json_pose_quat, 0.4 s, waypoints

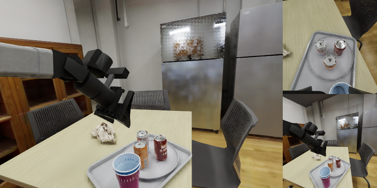R 377 -159 253, 66 -28 -70, -38 -92 0, 74. Camera -31 -349 452, 94 24 -23, 23 -97 -8
{"arm": {"position": [0.377, -0.159, 0.253], "rotation": [0.078, 0.904, -0.179, 0.381], "gripper": 0.074}}

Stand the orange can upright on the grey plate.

{"done": true}
